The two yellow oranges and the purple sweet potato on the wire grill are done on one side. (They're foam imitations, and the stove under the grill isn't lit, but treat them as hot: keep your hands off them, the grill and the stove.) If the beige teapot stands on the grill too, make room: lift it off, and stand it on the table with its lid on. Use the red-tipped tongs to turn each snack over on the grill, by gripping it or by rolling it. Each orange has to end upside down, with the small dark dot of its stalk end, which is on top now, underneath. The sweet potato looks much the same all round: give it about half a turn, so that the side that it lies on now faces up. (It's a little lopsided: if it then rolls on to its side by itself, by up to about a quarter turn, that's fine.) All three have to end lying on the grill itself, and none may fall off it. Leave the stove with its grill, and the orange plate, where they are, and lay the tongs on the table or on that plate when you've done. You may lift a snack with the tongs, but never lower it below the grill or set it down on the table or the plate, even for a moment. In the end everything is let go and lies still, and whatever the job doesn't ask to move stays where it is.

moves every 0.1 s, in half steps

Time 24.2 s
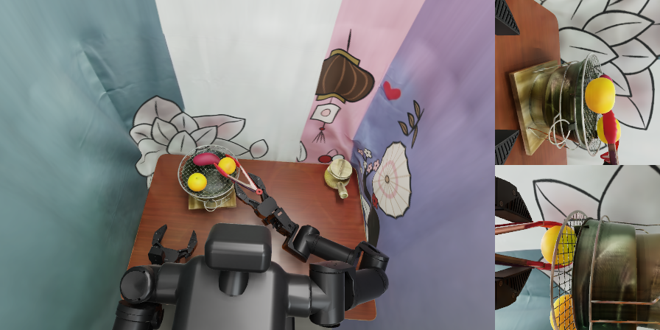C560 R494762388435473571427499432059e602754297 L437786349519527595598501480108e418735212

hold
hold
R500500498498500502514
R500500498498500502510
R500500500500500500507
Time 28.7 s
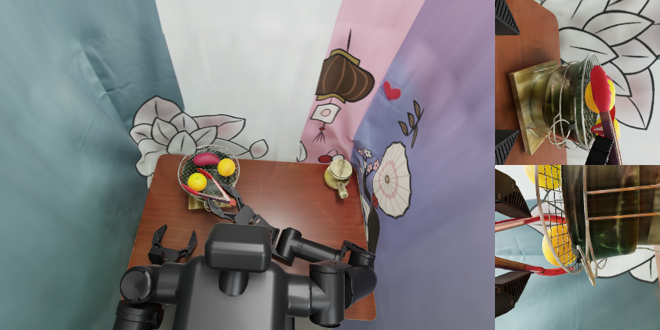C560 R467761373423477559440497420069e594759299 L437786349519527595598501480108e418735212

R500500500500500500481
R500500500500500500484
R500500500500500500491
R500500500500500500492
R500500500500500500492
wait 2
R502482504492496505490
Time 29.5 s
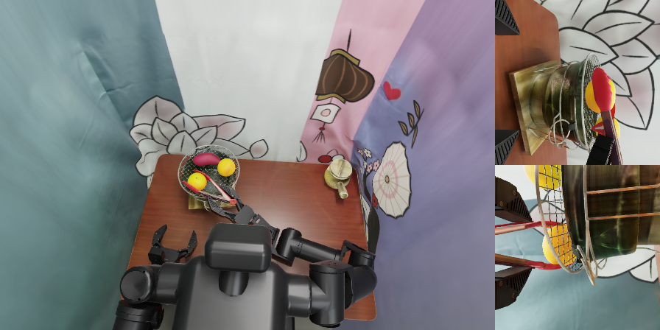C560 R467761373422477559440496420059e595759299 L437786349519527595598501480108e418735212

R507466507487492509490
R511456513475488518490
R514460517466486525490
R516466519454486530490
R516470521446486531490
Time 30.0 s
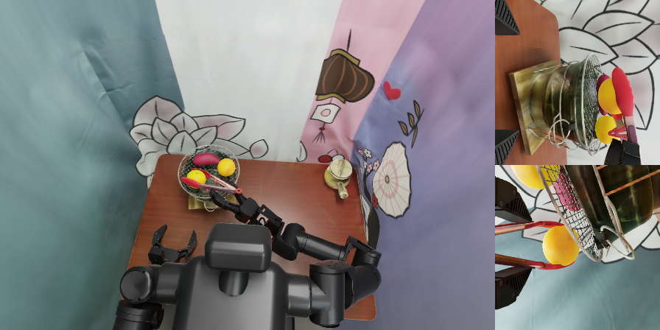C560 R469754376420480557454459421059e598756301 L437786349519527595598501480108e418735212

R514474519442488531490
R512478517440490529490
R509484513438492527490
R511482513438494525490
R509486511436498522490
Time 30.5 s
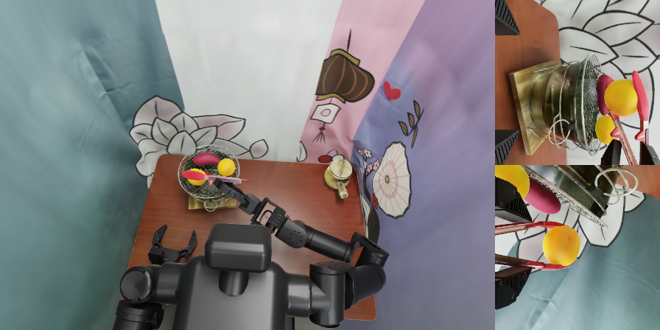C560 R472752381420494559475413458059e601753301 L437786349519527595598501480108e418735212

R509488511436498522490e505498494
R506488505436498522490e501504494
R507494507433502520490
R504494502435502520490
R504496502435502520490
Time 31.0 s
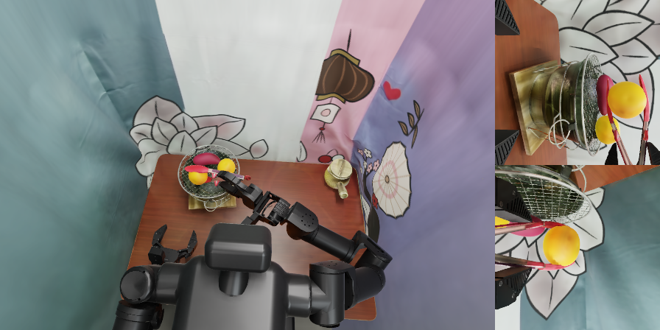C560 R474752383419517557492402517059e601753301 L437786349519527595598501480108e418735212

R504500502433504518490
R504500500433506518490
R502500496435508520490
R502502496435510520490
R501506494433510520490e452540500
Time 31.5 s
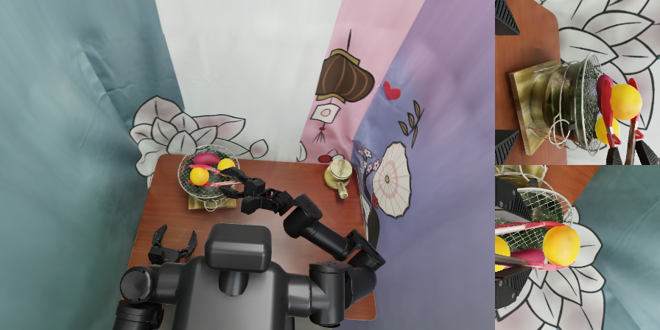C560 R475755382419537546509430571059e594758302 L437786349519527595598501480108e418735212

R501506494435512520490e444542501
R499510492438516521490
R497510488440516521490
R497514486446516521490
R497514488454516520490
